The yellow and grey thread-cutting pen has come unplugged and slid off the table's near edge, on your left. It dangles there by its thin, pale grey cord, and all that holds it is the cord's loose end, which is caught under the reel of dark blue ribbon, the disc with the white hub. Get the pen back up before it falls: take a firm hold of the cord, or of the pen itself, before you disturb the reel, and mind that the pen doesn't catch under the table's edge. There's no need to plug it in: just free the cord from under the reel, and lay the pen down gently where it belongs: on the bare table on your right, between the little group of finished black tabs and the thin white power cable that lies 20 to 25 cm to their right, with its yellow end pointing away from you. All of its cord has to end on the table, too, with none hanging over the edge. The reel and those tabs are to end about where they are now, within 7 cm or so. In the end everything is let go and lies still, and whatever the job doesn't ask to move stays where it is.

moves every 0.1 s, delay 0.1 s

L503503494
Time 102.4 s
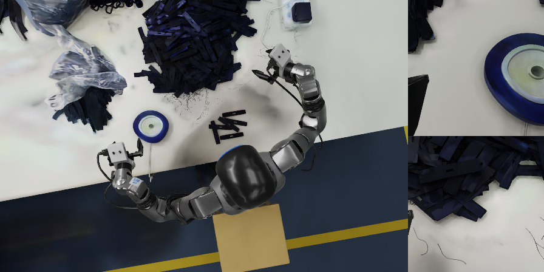C587 R547741326433559545559507580082e591731273 L434747259489562577598496518082e464738198

L506505487
L513509472
L519510462
L522512454502501502500
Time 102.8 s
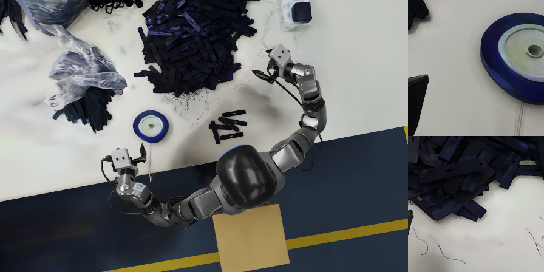C587 R547741326433559545559507580082e591731273 L437752251489564576598494519082e468740192

L522509453503501504500
L519513453504500505491
L517517454505499506491
L511521459506498508477
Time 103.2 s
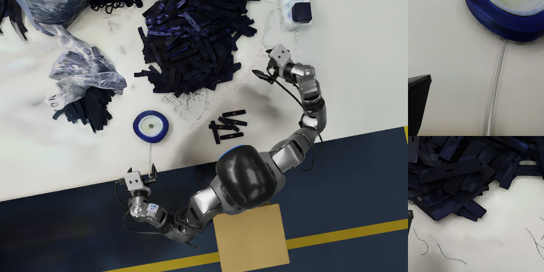C587 R547741326433559545559507580082e591731273 L445758236489562577598492519079e483744180

L506524464507497509481
L502519474505498507484
L501514481503499505492
L501507490
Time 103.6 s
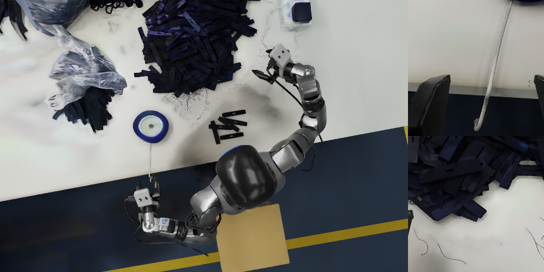C587 R547741326433559545559507580082e591731273 L448766223481553582597498523052e501747178

L502504494
L502502496
L502502496
L502502496
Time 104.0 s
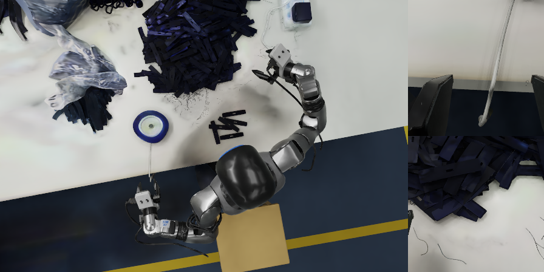C587 R547741326433559545559507580082e591731273 L448767222480552583597500523050e502748178

L502502497
L502501498
hold
hold
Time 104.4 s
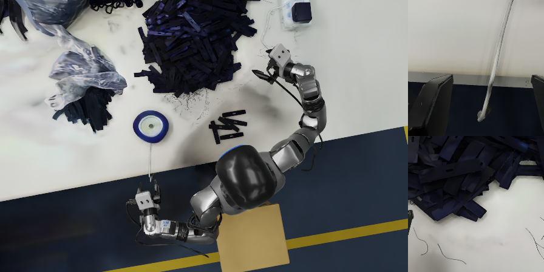C587 R547741326433559545559507580082e591731273 L449768221480553583597499524050e503747178

hold
hold
L500505500500503500500
L500511501500505500500
L500522501500508500488
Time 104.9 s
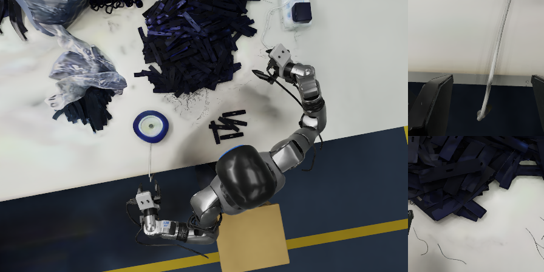C587 R547741326433559545559507580082e591731273 L449768221482553583598500522050e502748178

L500528503500511500488
L500531503500513500486
L500531503500513500491e480500503
L500526504500508499490e485499502
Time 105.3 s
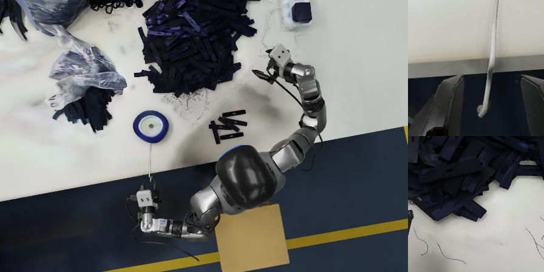C587 R547741327433559545559507580082e591731273 L449777221492553584600500509034e498749179

L500521507500504499493
L500513508501501499494
L499509505
L499504503500500500476
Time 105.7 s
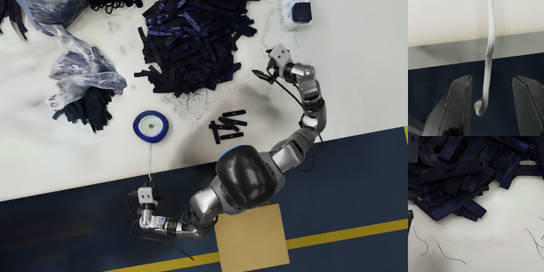C587 R547741327433559545559507580082e591731273 L449784223498554584600499503024e495749180

L499501503501500501476
L499500503501500501490
L499500503
L499500502
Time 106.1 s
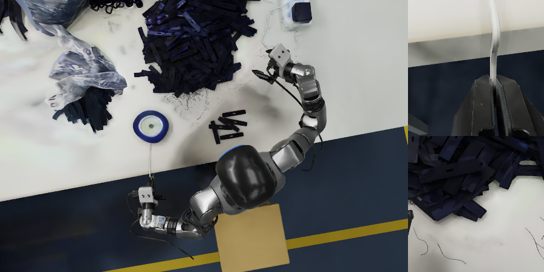C587 R547741327433559545559507580082e591731273 L449785223497554584600500503003e494749181

L499500502
L499499502
L500499502
hold
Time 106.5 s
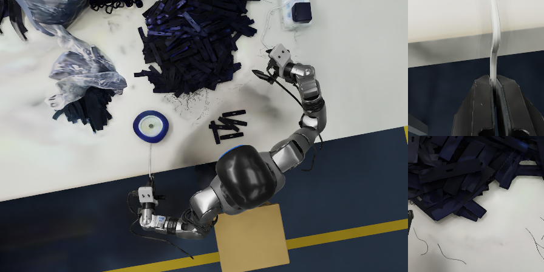C587 R547741327433559545559507580082e591731273 L449785223497553584600500503003e494749181

hold
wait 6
L500495500
L500491499500499499498
L500479498500498500498
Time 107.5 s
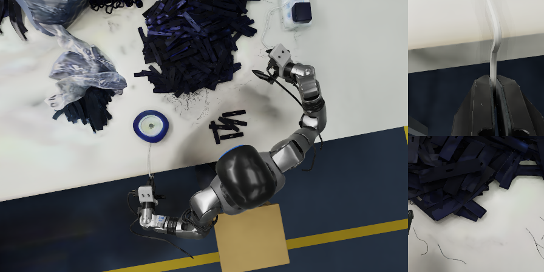C587 R547741327433559545559507580082e591731273 L449784224497553585600500503003e495749181

L499470497499497500498
L499461495500496500498
L499457493500495500498
L500452488501493500498e507479479
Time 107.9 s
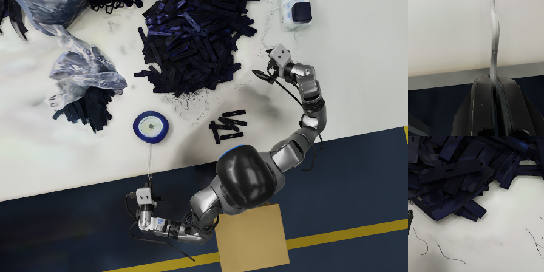C587 R547741327433559545559507580082e591731273 L449774223495553585600499506003e497746177

L501449485502491501498e509477479
L501445482503490501498
L501443481504490501498
L501442478504489501498
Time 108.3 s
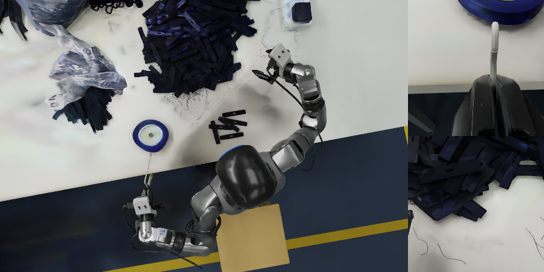C587 R547741327433559545559507580082e591731273 L450756218487551585599499516003e500739170

L501442478504489501498
R495500497501498500500 L500439483507493502498
R490499494503496500500 L499437489509498503498
R478498487506492499500 L499439499513501503498
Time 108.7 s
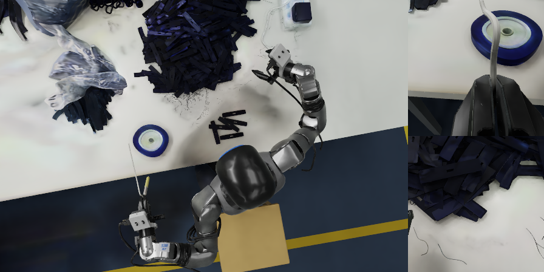C587 R546741326432559545559506581082e591731273 L450736212479545587597500524003e500732166

R469497481509488499500e498505498 L499443506515502503498
R462497477511485499495e497506499 L502457523514504502498
R459497474511484499495 L503470537513506501498
R458497474512484499494 L506485551511507500498
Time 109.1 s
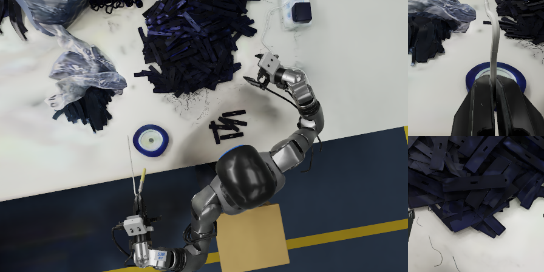C587 R538740321428556542550498587080e590733272 L451719216482531593598501519003e494728165

R458496473512484499500 L508495559510508499498
R458497474512484499500 L511501563510509498498
R459497474512484498500 L512504563509509498498
R459498475512484498495 L515505562506509498498
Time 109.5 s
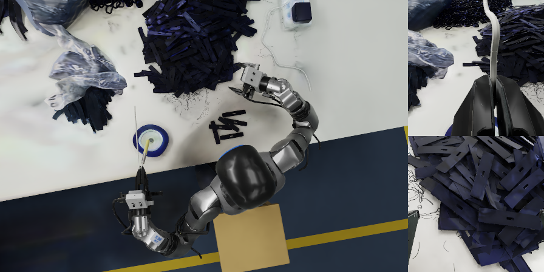C587 R524739312421551535532485594075e586735273 L454714237493516598600501507003e481734172

R459499474511484498495 L517505561504509498498
R460499474511485498495 L520505559503509498498
R460500474511485498500 L521506557503509497498
R461500474512485499500 L520505551503508498498
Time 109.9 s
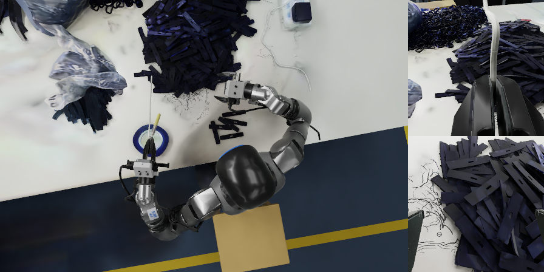C587 R508737303416548525511470595068e580735279 L462714262508508599600501492003e470737185

R460500474511484499500 L517506546502506498498
R464500476510486499495 L511505537501504499498
R467500479509488498495 L508505531500503499498
R477502486507492498500 L502504521
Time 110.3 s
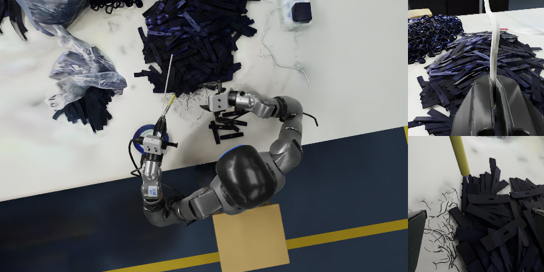C587 R494737294412546516494457590064e572734283 L471715277519505598598500481003e464737196

R484502491505494499500 L499502514
R492501496502497500500 L496499507
R495498498 L495496504
R497497499 L493495502503498500498
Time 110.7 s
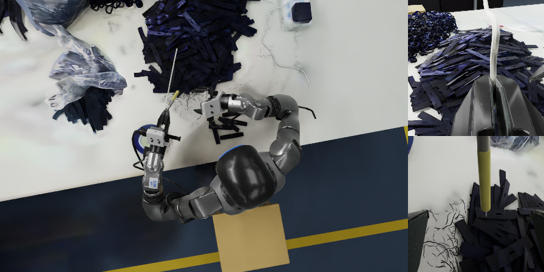C587 R490738291413547512487453587063e568733285 L472717281521507598598498479003e462737200

R498497500 L494495502503498501498
R498497500 L493495502503498501498
R498497500 L494496501
R499498500 L495496501
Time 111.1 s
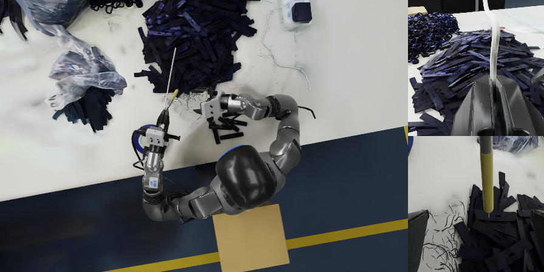C587 R489737290412546512487453587063e567733285 L472717282520506598598499480003e462737200

L497496501
L498497500
hold
hold
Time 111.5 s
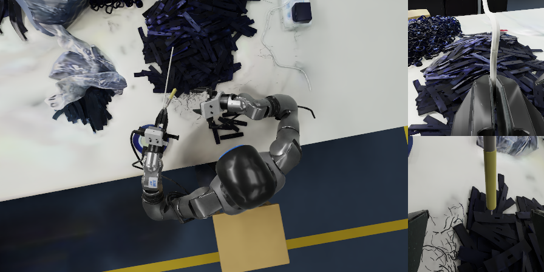C587 R489737290412546512487453587063e567733285 L471716282519505598598499481003e462737200

hold
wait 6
R494502501502501501494
R488503503503501503494
R478506505505501505488
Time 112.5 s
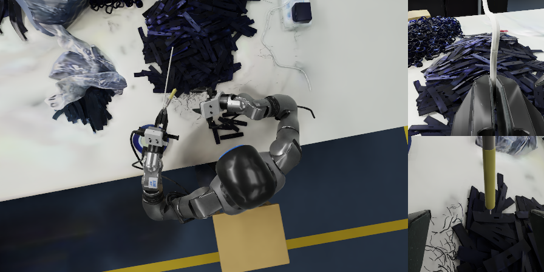C587 R488737291412545513488452587059e566733285 L471716282519505598598500481003e462737200

R471508507507500506490
R468510507508500506486
R468510507508500506490
R472509505505500504490
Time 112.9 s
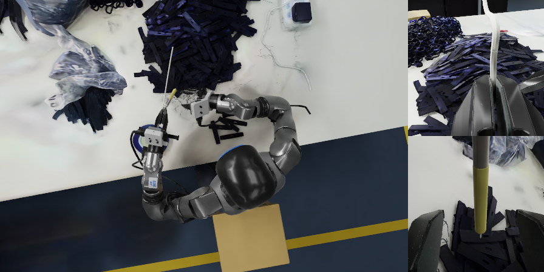C587 R479740293409538517492445583042e561735284 L471716282519505598598500481003e462737200

R475508505503500502494
R483506503501500501495
R488504502
R494501500501499501467
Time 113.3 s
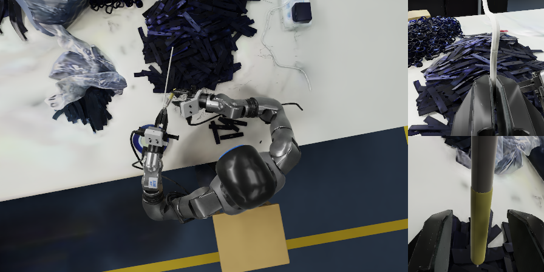C587 R471744295409536518494443582033e556736284 L471716282519505598598500481003e462737200

R496498498501499501468
R498497497501499501483
R498497498501499501490
R498497498501499501490
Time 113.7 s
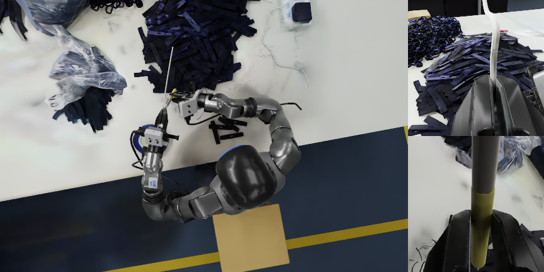C587 R470744295408536518494443582012e555736284 L471716282519504598598500481003e462737200

R498497497500499501490
R499497498
R499498498
R499498498
R499498498
R499498498
R499498498
R499499499
R500499499
hold
L500501501499500500516
L500501501499500500516
L500501500499500500511
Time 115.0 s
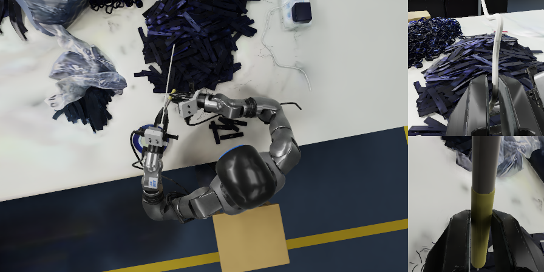C587 R470743294408535517493442582012e555736284 L471716282519504598598500481011e462737200

R501502502
R501502502
R501501502
R501501502
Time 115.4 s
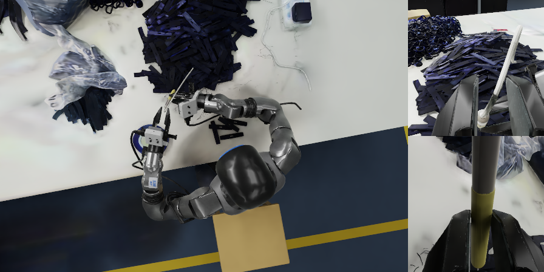C587 R470743294408535517493442582012e555736284 L471716282519505598598500481017e462737200

R505502503502500498490 L498499496
R509502503505498498490 L496500491
R520504505510494495490 L492501480501500500510
R528506505514490494490 L489501472501501500510
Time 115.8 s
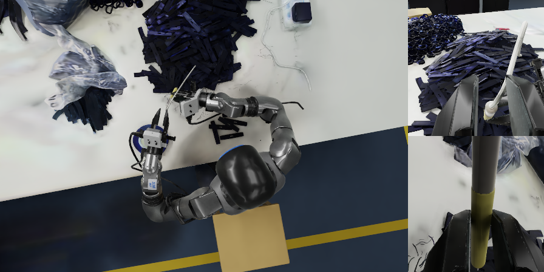C587 R472744296409536518492440580012e558735284 L469717280518506598598499482019e463737198

R537507505519487492490 L486498466502500501512
R541507505521485491490 L485496464503500502508
R544507505523484490490 L486496466503500502510
R544507505522483490490 L487496469502500502507
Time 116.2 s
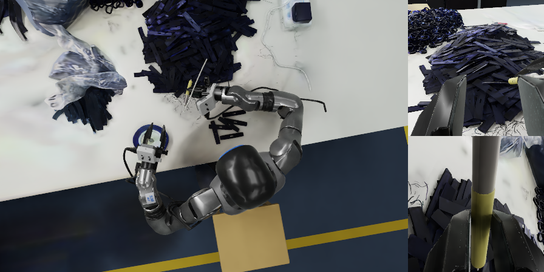C587 R485746300410542516478427565012e570730286 L466719270519506598598497481033e468738189

R544507506522483490490 L490497478501499502506
R544506508523484491490 L492498485
R546507511523485490490 L496499492
R546506511523485491490 L498501496
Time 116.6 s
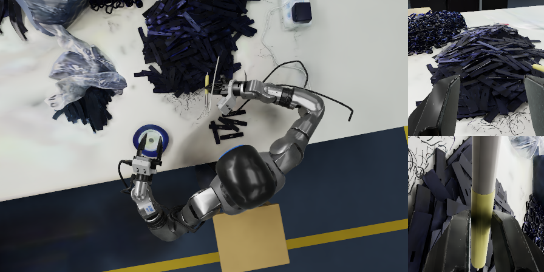C587 R503749304414550511455417533012e585720283 L462717261519505598598499481041e472738183

R547508512523485491490
R548511513522485490490
R549516513519485487490
R551520513516486484490
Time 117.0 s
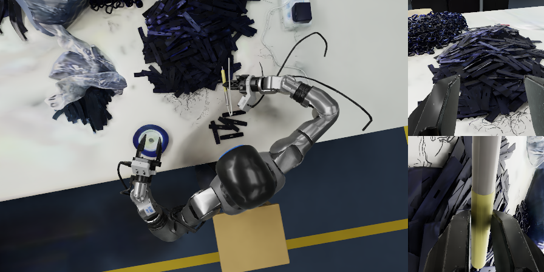C587 R519752308418557510443418499012e591712280 L462717260518504598598500482041e472738183

R554526513513487480490
R556531513510487477490
R557534512509487475490
R559537512508488474490
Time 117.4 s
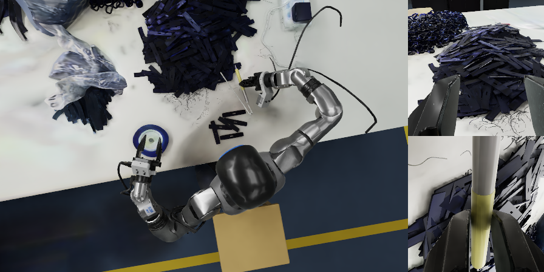C587 R535760311430572505430434474012e592709279 L462718260518505598598500482041e472738182

R558538509507489475490
R556536510507489476490
R540530508505492482490
R525525505503496488490
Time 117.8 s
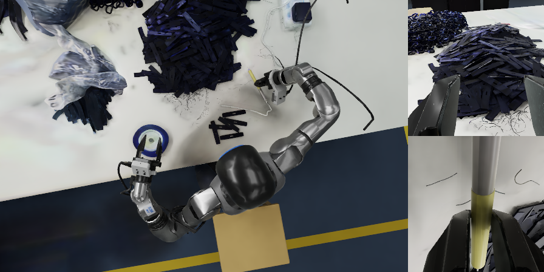C587 R551772314450587503422457456012e591711281 L462718260518505598598500482041e472738182

R515517503501499494490
R512511503501500496490
R512507502501501496490
R510504502501502497490
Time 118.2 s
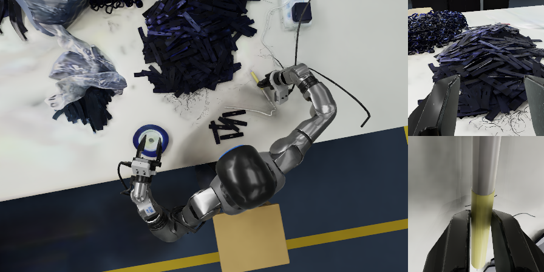C587 R554777314455589503421462451012e590713281 L462718260518505598598500482041e472738182

R509503502500502498490
R509502501500502498490
R509502501500502498490
R508502501500502498490
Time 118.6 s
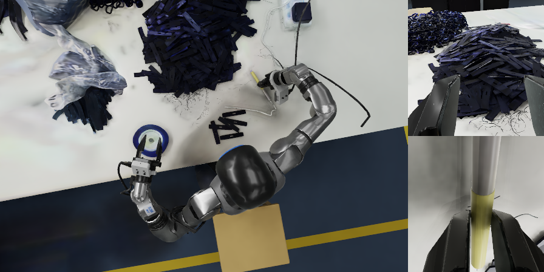C587 R555777315456590503421463451012e590713281 L462718260518505598598500482041e472738182

R507502501
R505501501
R503501501
R502500500
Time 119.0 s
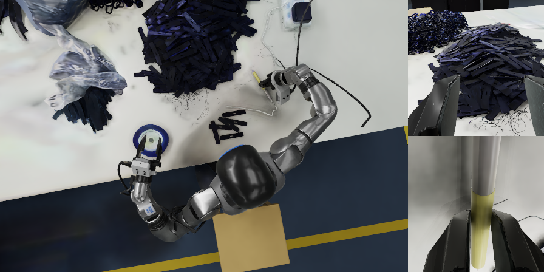C587 R556778315457590504420464452012e590713281 L462718260518505598598500482041e472738182

hold
hold
hold
hold
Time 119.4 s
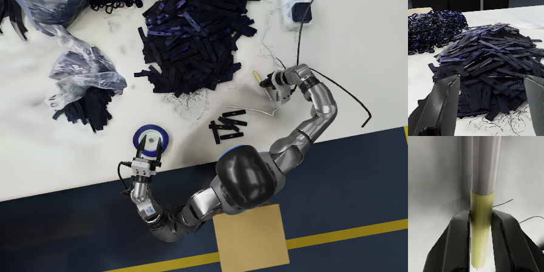C587 R557778315458590504420464452012e590713281 L462718260518505598598500482041e472738182

R499500500500500500519
R499500500500500500519
R499500500500500500514
hold
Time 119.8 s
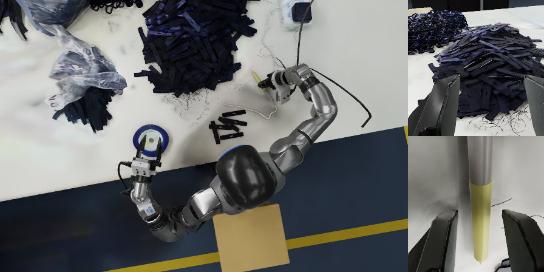C587 R557778315457590504420464453028e590713281 L462718260518505598598500482041e472738182

hold
hold
hold
R500499500
R500496500
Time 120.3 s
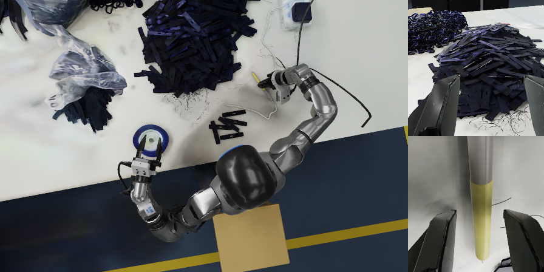C587 R557778315457590504420464453029e590713281 L462718260518505598598500482041e472738182

R500491499499500500508
R499486499500500501508
R504474501497504508507
R509465501493508515500
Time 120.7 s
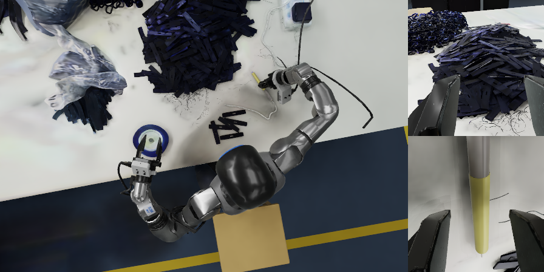C587 R557775315458590504419464453037e590711281 L462718260518505598598500482041e472738182

R512463502491510518500
R513465503491510518500
R512475503494507513500
R511483502496506508500
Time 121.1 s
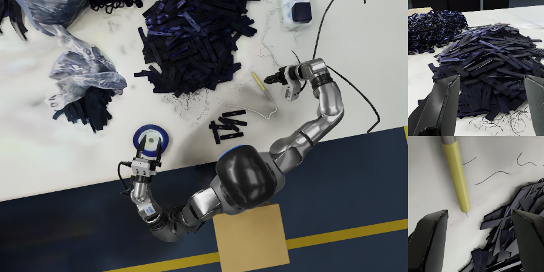C587 R560764315442581501424446464039e592706279 L462718260518505598598500482041e472738182

R507493500497503503500
R504497500
R504499500
R502500500
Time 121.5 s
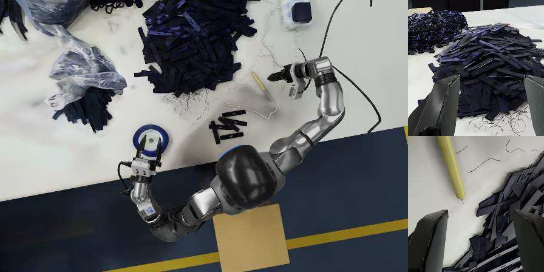C587 R562759316437577501426440469039e592705279 L462718260518505598598500482041e472738182

R502500500
R502500500
hold
hold
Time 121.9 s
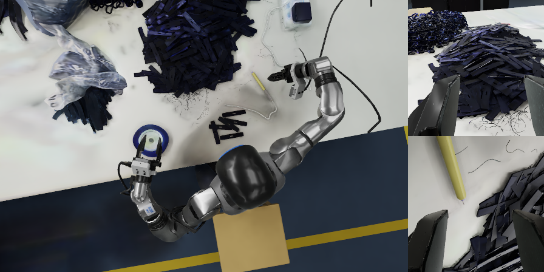C587 R562759316437577501426440469039e592705279 L462718260518505598598500482041e472738182

hold
hold
hold
hold
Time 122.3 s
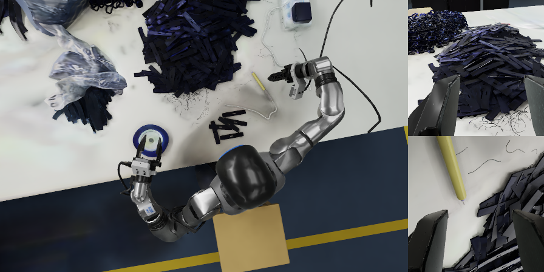C587 R562759316437577501426440470039e592705279 L462718260518505598598500482041e472738182

hold
hold
hold
hold
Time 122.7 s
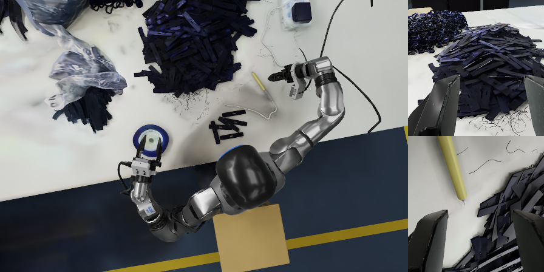C587 R562759316437577501426440470039e592705279 L462718260518505598598500482041e472738182

hold
hold
hold
hold
